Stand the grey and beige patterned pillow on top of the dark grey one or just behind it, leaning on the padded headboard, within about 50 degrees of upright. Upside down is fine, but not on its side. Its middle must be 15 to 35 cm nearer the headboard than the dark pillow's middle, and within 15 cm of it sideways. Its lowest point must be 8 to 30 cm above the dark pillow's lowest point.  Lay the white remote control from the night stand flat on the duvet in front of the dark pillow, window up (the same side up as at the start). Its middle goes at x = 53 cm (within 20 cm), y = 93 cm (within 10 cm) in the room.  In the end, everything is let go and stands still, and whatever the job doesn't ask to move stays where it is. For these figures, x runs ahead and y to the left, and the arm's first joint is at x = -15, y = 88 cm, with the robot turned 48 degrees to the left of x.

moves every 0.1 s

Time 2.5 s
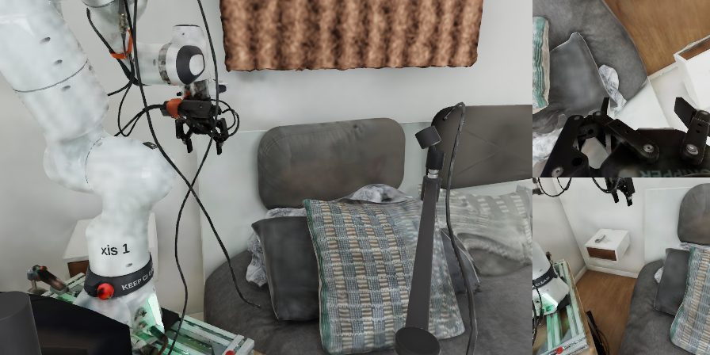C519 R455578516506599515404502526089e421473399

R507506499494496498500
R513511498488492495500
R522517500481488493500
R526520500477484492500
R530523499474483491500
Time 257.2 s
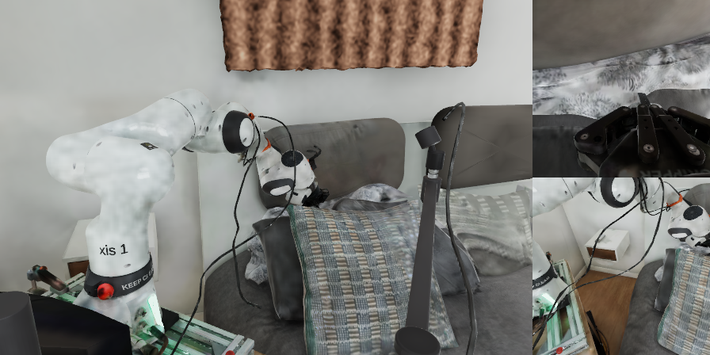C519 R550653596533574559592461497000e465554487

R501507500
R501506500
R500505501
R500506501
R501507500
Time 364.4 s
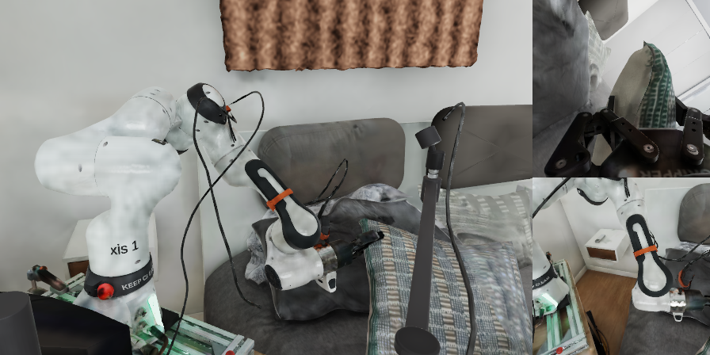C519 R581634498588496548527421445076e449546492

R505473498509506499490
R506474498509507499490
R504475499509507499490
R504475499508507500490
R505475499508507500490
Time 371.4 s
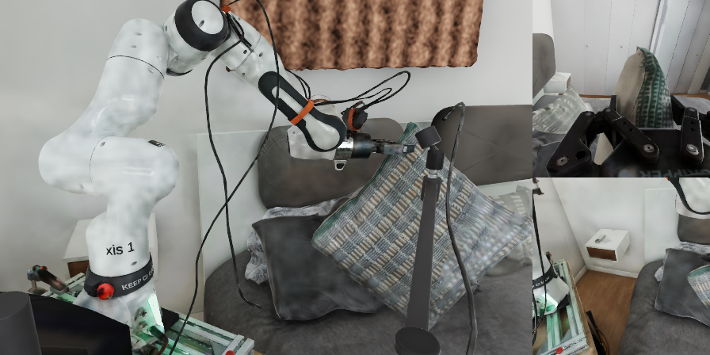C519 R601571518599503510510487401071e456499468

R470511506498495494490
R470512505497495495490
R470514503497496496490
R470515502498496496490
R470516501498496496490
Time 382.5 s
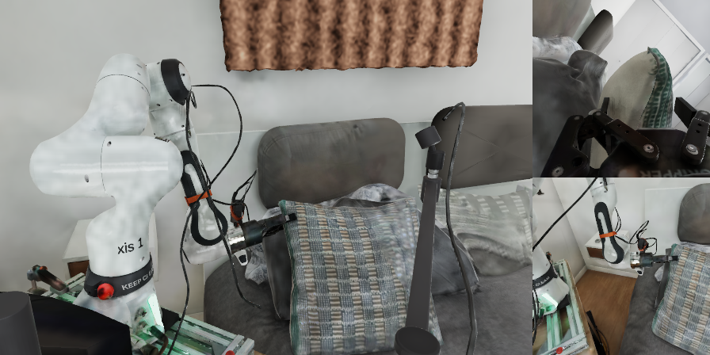C519 R523632525592486537519434427089e426527490

R506500503498499502500
R507498504
R505498502
R504500502499499502500
R505500503
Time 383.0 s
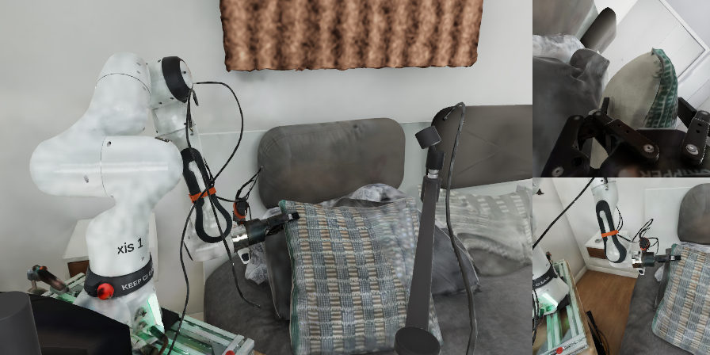C519 R525632526592489538521433429089e427525490

R508498503499499502500
R507498502
R504499501
R502499500
hold
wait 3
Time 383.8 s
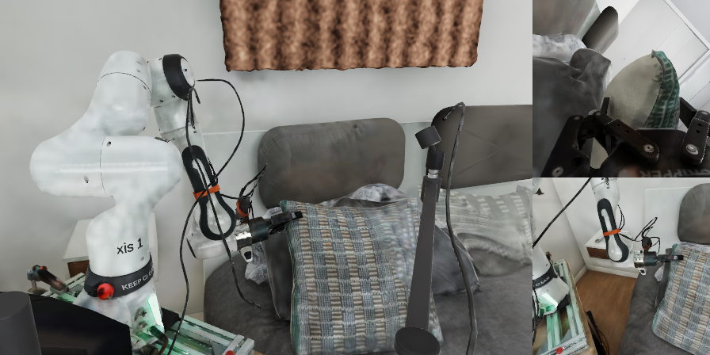C519 R527631527592490539522433429089e428524490

R501499500500499501460
R501499500500499501460
R501499499500500500460
R500500501500500500460
R499500501500500500460
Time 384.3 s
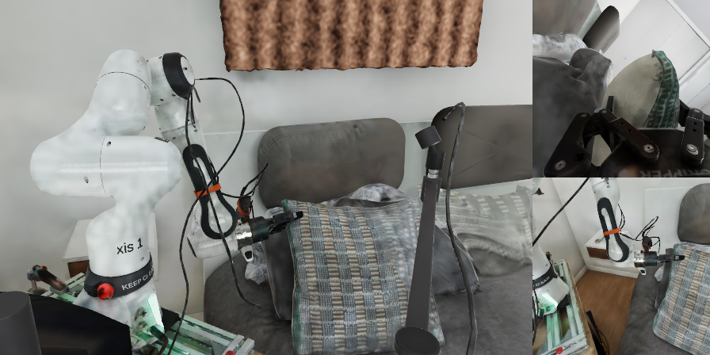C519 R527631527592491539523433430078e428524489

R499500501500500500460
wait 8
R500497496501500500490
R500494492502500500490
R501491488504500500490
R501489486504500500490
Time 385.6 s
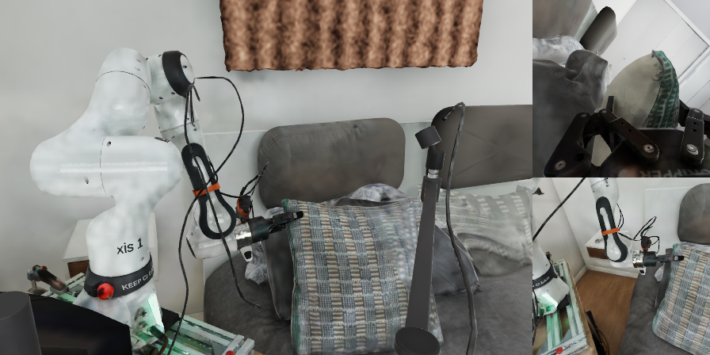C519 R527629524592490538523436427078e428522489

R503485480506500500490
R504482475507500501490
R506477469510500502490
R508475466512501502490
R511473464513502502490
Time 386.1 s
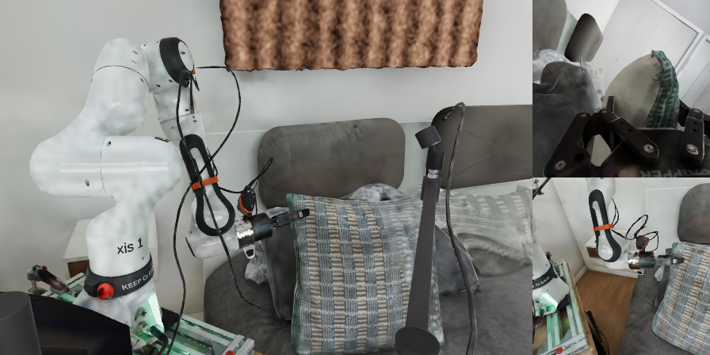C519 R530618509593486534524451416078e430514485

R514473465513503503490
R518472468513504504490
R520472470513505505490
R523473474512506505490
R524474476511507506490
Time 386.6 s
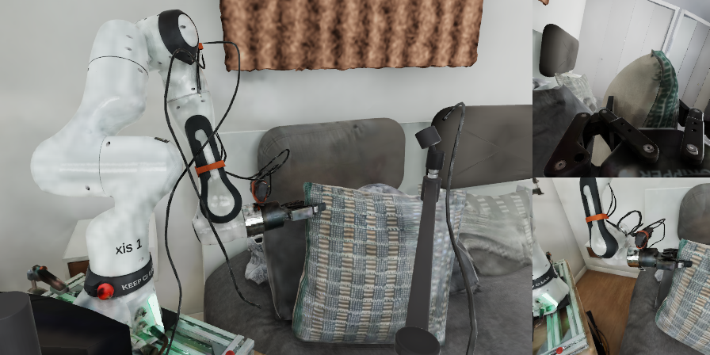C519 R541604494597486522518475405078e436500474

R528473480510507507490
R530472483510508508490
R534472488509508508490
R536473492508509509490
R540473496506509509490
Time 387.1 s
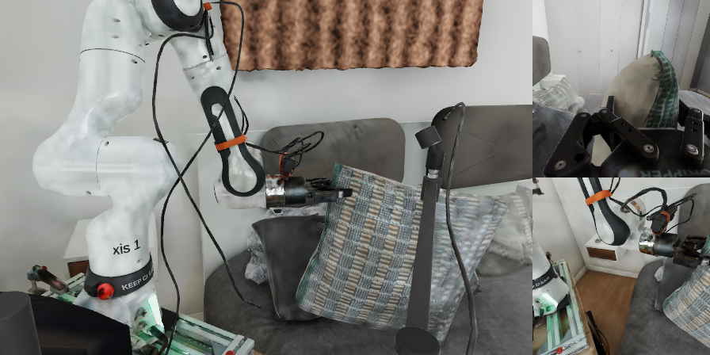C519 R558589487600498504504494400078e444485456

R543473498505509510490
R538478500504508509490
R533483500503507508490
R529485501503506507490
R531485500502505507490
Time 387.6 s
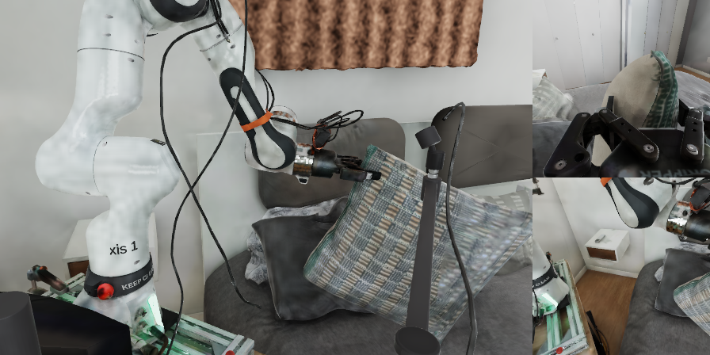C519 R575580487599512492492500400078e448482448

R534485499502504508490
R534486498502504507490
R534488497502504507490
R534489497502504507490
R534489496502503508490
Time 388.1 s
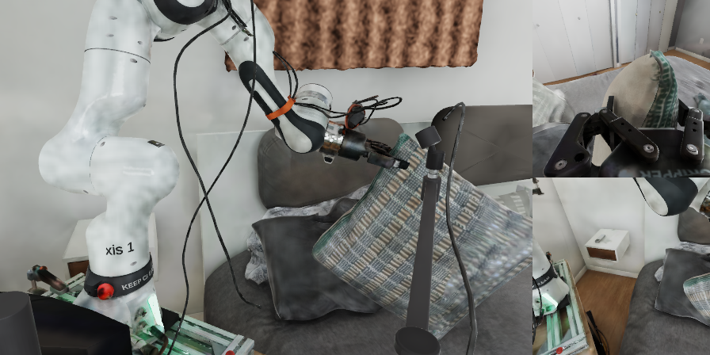C519 R593572486595527484483502402078e454484449

R534490494502501508490
R534491492502500508490
R534491491502500508490
R534490493502500508490
R534488493502500508490
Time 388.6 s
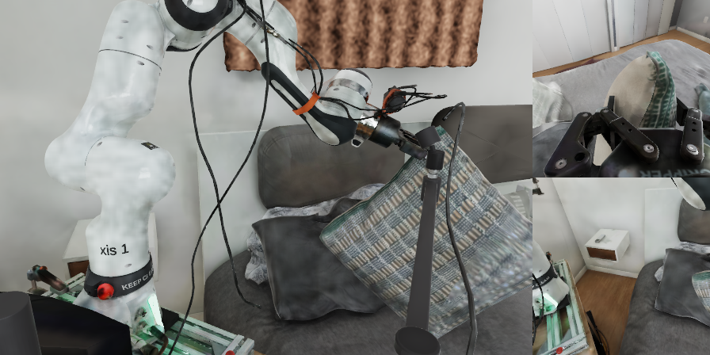C519 R610568482590541484481503402075e462488450

R526489495501500506490
R524488495501499505460
R524488496501499504460
R525484497501499503460
R520483499500500501460
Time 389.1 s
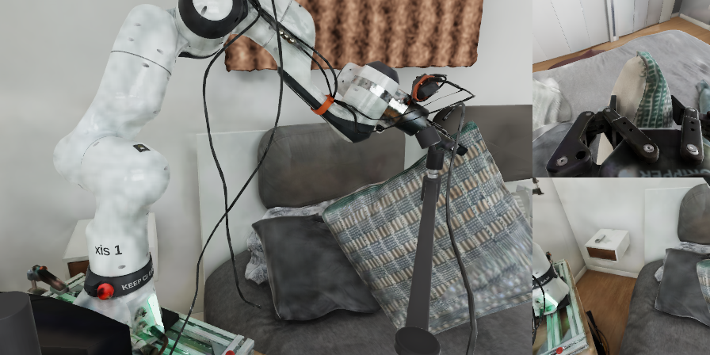C519 R622562479586549485481503402071e469491448

R511480507500500500460
R509477509
R506470514500497499490
R503466517500495499490
R497461524500493498490
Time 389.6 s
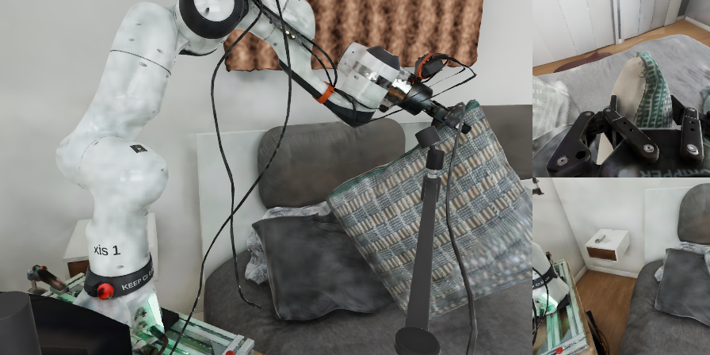C519 R624549487587548489485504401071e469490446

R495460528500492498490
R493459532500491498490
R492458534500490497490
R491460535501490497490
R491461536501490497490
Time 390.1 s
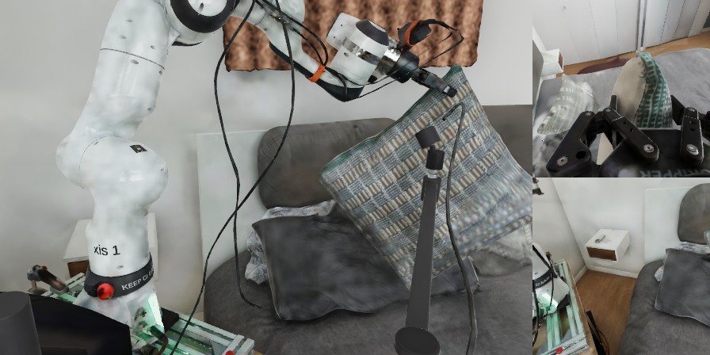C519 R619529505589545504502505400071e465486443

R490463538501489498490
R490463539501489497490
R490465539501490497490
R490466539501491497490
R490467542501491497490
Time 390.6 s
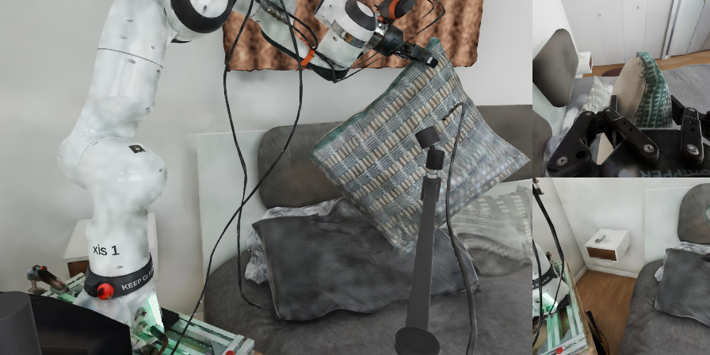C519 R611513526589541521520506402071e464486443

R491469543501491497490
R494475538501493498490
R495479532501494498490
R495480528501495498490
R495481530501495498490
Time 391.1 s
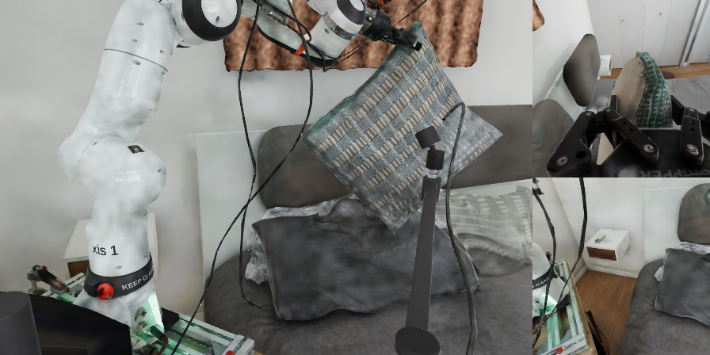C519 R605503545586539532532507405071e466489448

R495482532501496498490
R495483532501496498490
R494484532501496498490
R494486532501497498490
R496488529501497498490
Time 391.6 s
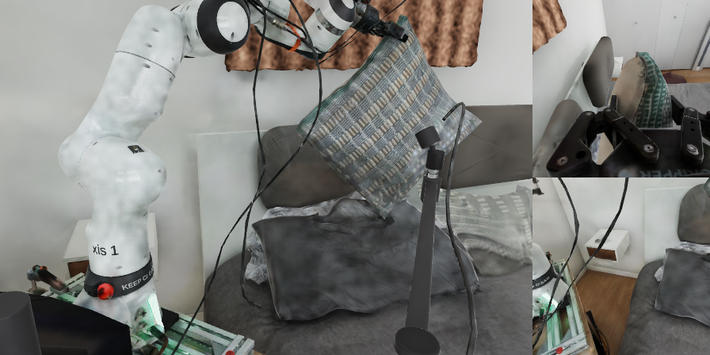C519 R601498560585538537537508408071e469494453

R497490527501498498490
R498490522
R497491520500499498490
R498492512
R501493507
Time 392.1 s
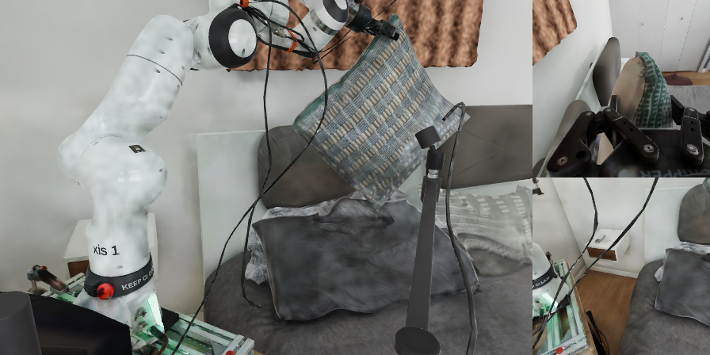C519 R598496572584537540540508409070e471501460

R501494507
R499494511
R499494510
R501493505
R501494504
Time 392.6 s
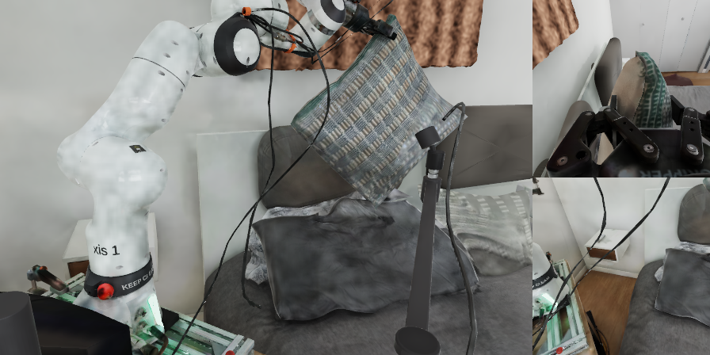C519 R597496576584537539540508408070e473505463

R500495506
R499495507
R500494505
R502494501
R502494500
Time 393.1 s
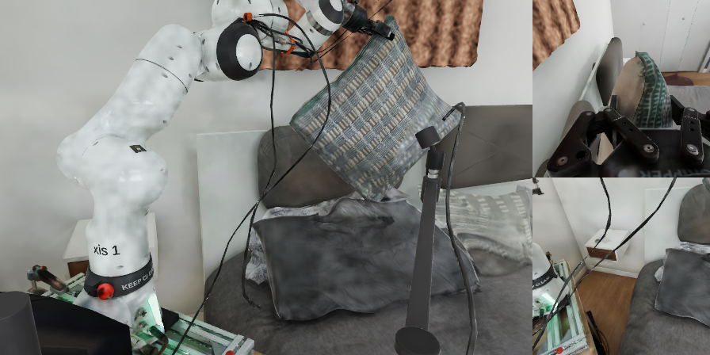C519 R596496578584537539540508408070e473507464

R502494500
R501494500
R502494499
R502494499
R501496500
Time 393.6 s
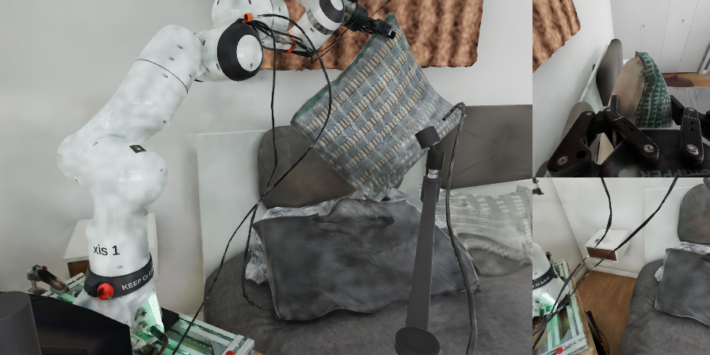C519 R597495578584537540540507409070e474507464

hold
hold
hold
hold
hold
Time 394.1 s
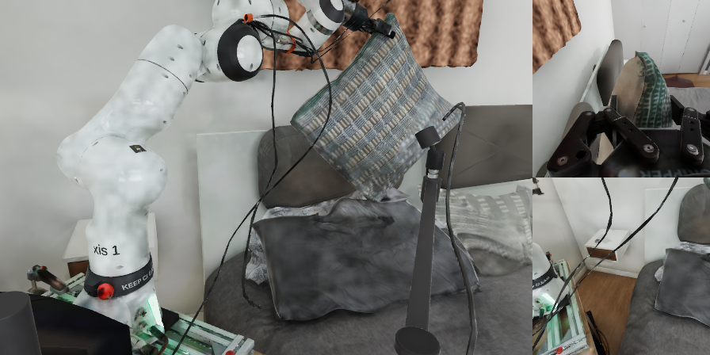C519 R597495578584536540540508409070e474507464

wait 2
R499500502500499500490
R497501505
R496501505500498500490
R496501506
R496501505500498500490
R497501505
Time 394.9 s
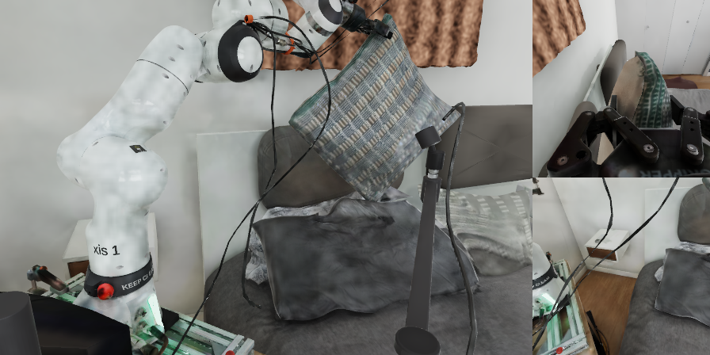C519 R595495580583536542542507410070e474508465

R496501505500498500490
R496501506
R496501506500498501490
R496502506
R497501505500498501490
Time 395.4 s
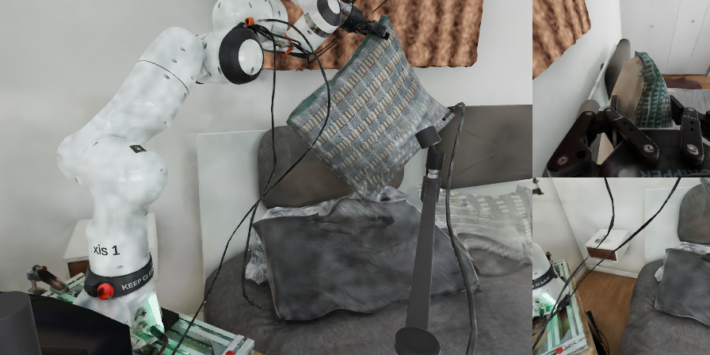C519 R593496583582536544545508411070e474509466

R497501505
R497502505
R497504505500498500490
R498505503
R499505501
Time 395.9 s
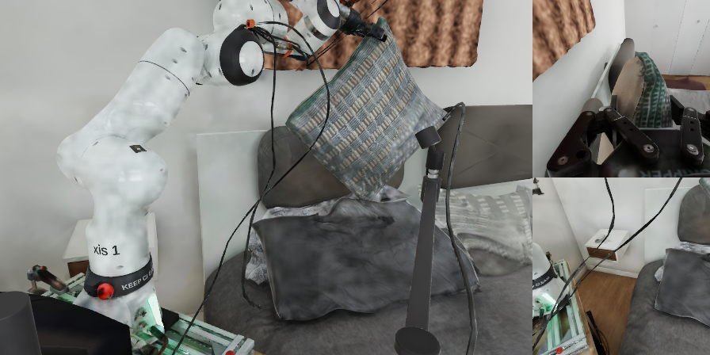C519 R592498586581536546547508412070e474509466

R500505499
R500504500
R500505500
R500506499
R500508499
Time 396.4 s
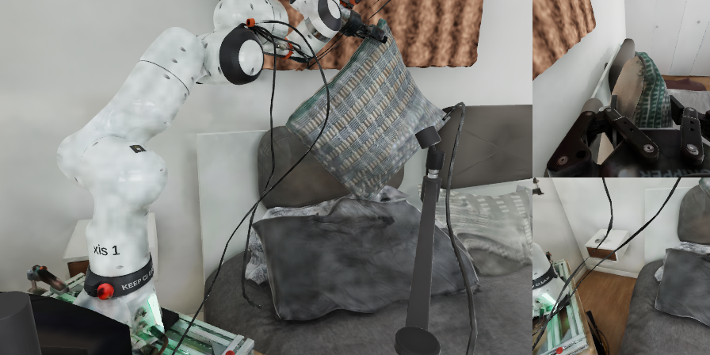C519 R592498586581535547547508412070e474509466

R500510499
R500511500
R500500500500500500490
hold
hold
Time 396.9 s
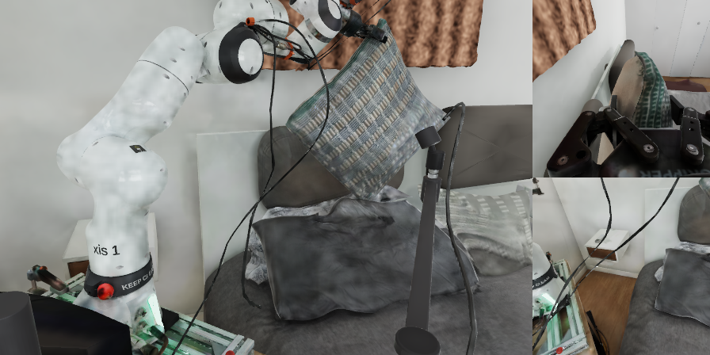C519 R592498585581534547547508412070e473508465

R500502500
R500502500
R497502499500500500490
R493502498500500499490
R488502496501500498490
R485502495501500497490
R481503493501500497490
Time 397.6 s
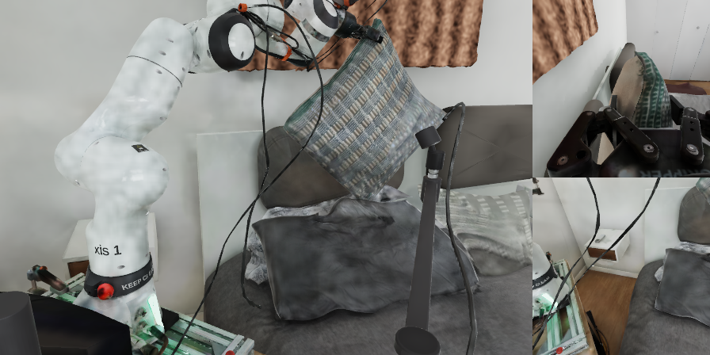C519 R589498585582531548548507413070e470502463

R478503492501500496490
R473504489501500496490
R470504488502500495490
R468505487502500495490
R467506488502500495490
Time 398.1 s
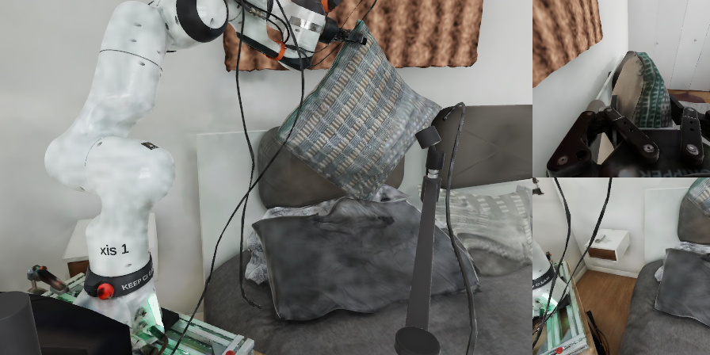C519 R573499580584522549550505413069e456489456

R467507488501500495490
R467508487501500495490
R468509486502500495490
R468509486502500495490
R469511487501500494490
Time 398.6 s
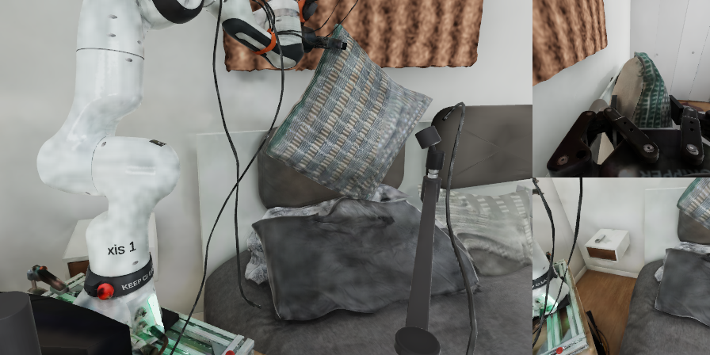C519 R557503575585512551551502414069e446481446

R469512488501499494490
R473513489501499495490
R477513490501500496490
R482513493500500496490
R485515494500500496490
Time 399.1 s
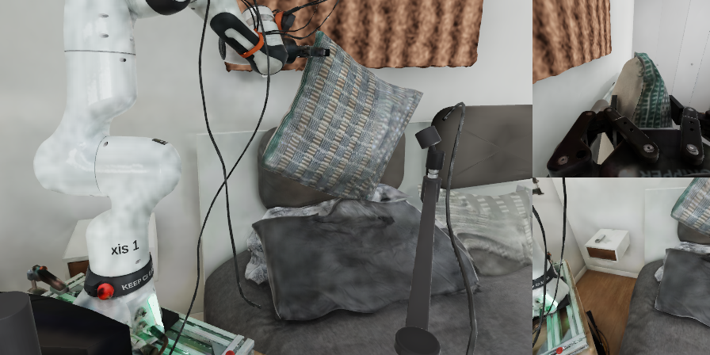C519 R544508571585504552552498415069e442477438

R492516494500500496490
R496518495500500496490
R499523499500500496490
R502526501499500496490
R504529503499500496490
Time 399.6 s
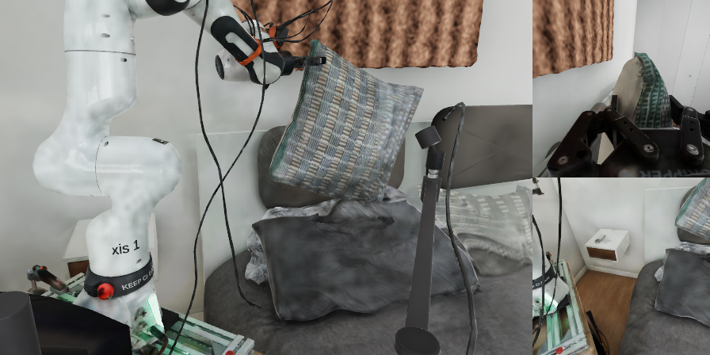C519 R542514572585495553553493415069e441477440

R506530502499500497490
R508527503499499497490
R509523505499499496490
R509518509500499495490
R510520511499499495490
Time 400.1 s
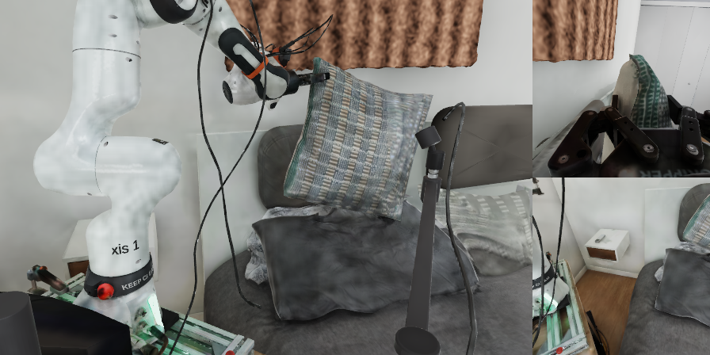C519 R547527575584490554552486416067e442481449

R510521512498499496490
R509520512498499496490
R504516514498498496490
R501515514498498496490
R499514517497499497490
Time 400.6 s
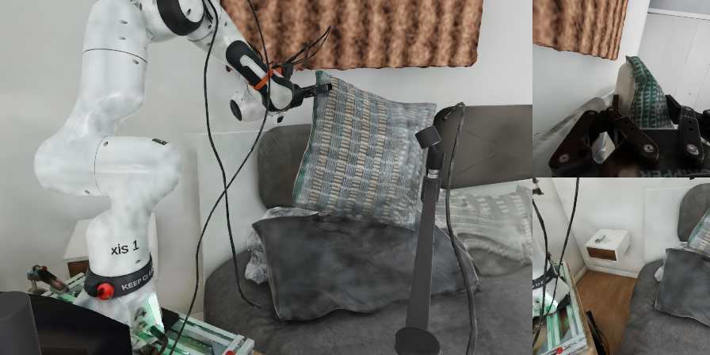C519 R549536582582486556552477418065e443488460

R497515520496499497490
R494518524494499496490
R493520525493500496490
R492519524493500497490
R493515522494500498490
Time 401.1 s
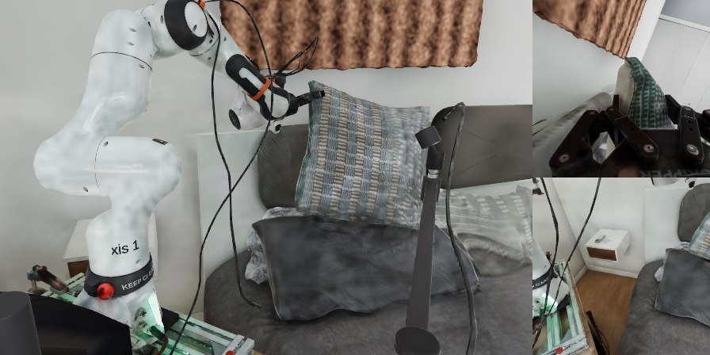C519 R546544594580486558551465422065e442495469

R496510512496500499490
R498509509497500499490
R497510509497500499490
R496510510497500499490
R498506505
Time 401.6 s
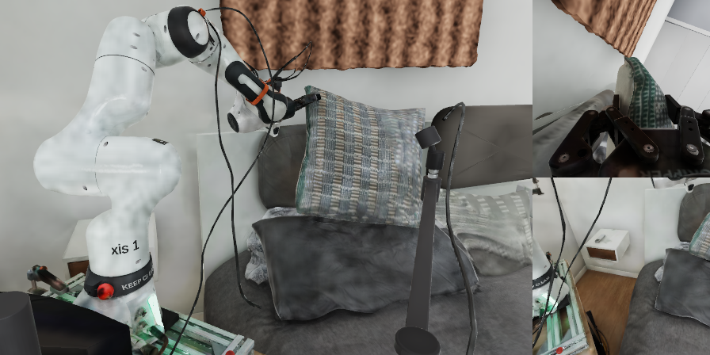C519 R543548601579487560550457425065e442500474

R499505503
R499505503499500501490
R498506505498500500490
R498506505
R498506504498500500490
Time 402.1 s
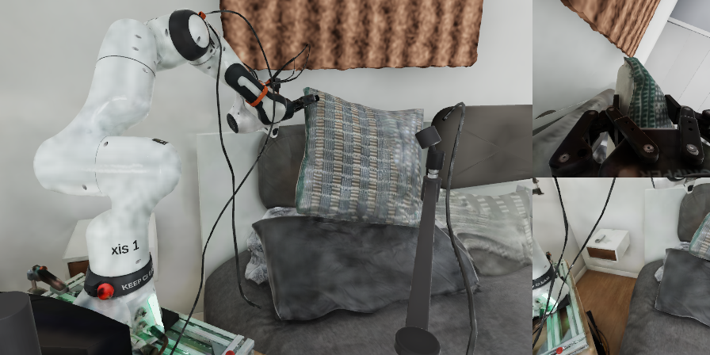C519 R542550603579488560550455426065e442501475

R498506505
R499504502
R500503500
R500502499
R500502499
R500502499
R500502499
R500502499
R500502499
R500502499
R500502499
R500501498
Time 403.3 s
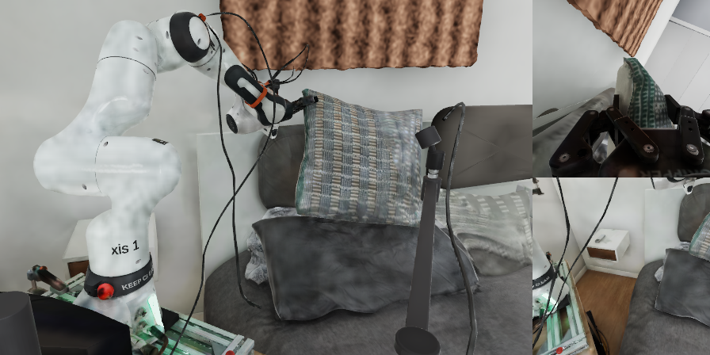C519 R541551604579489561550454426064e442502476

R501501499
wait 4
R501498499
R503495498501501500490
R505492496502501501490
R506489495502501502490
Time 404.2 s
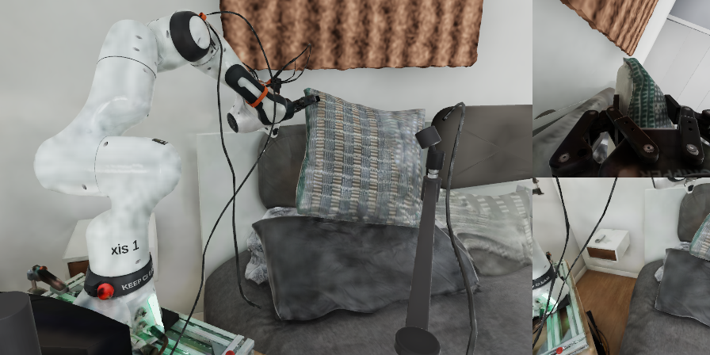C519 R543550603580489559550457425064e443502475

R507486494503500502490
R509484493504501503490
R510481493504501503490
R511479493505501504490
R513476493505501504490
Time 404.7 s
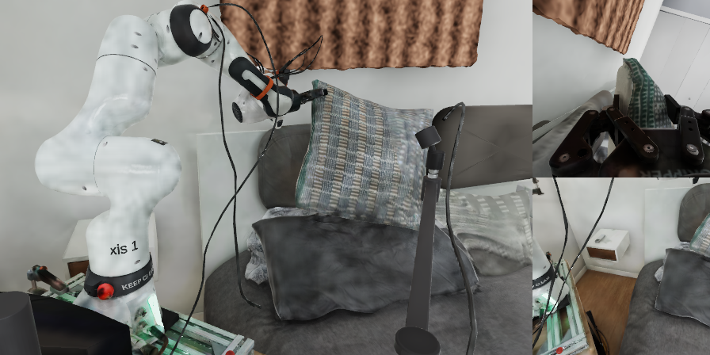C519 R549543599582490557551465421064e445499472

R514475494505501504490
R513474496504501504490
R513473497504501504490
R514473498503501504490
R514474499503501504490
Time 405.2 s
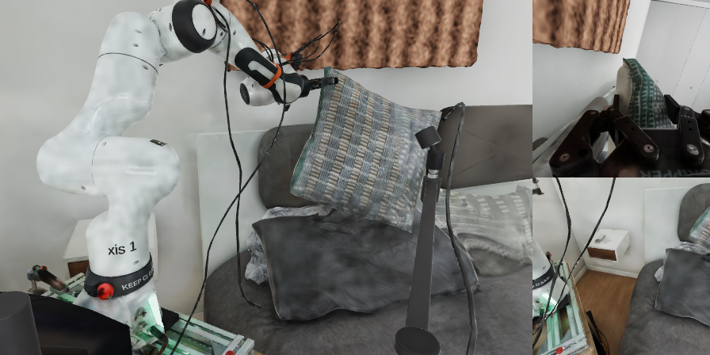C519 R557532596584494554551477417064e448496469

R514473500503501504490
R514473501503501504490
R514473502503501504490
R515474503503501505490
R516474503502501505490
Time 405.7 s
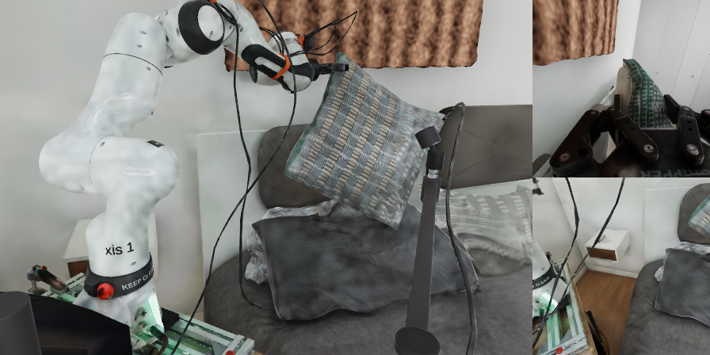C519 R566519595586500551551488415063e453498468

R516473503502501505490
R516474501503501505490
R516475500503501505490
R517476499503500506490
R517475499503500506490
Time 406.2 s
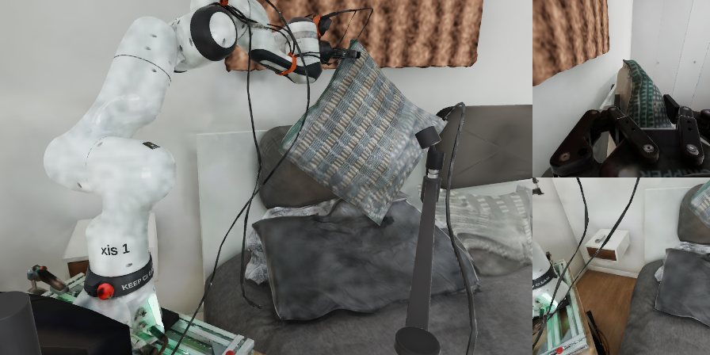C519 R575509594586508550550500414062e461501467

R518476499503500506490
R517476500503500506490
R518477499503500506490
R518477498503500507490
R517479497503499506490
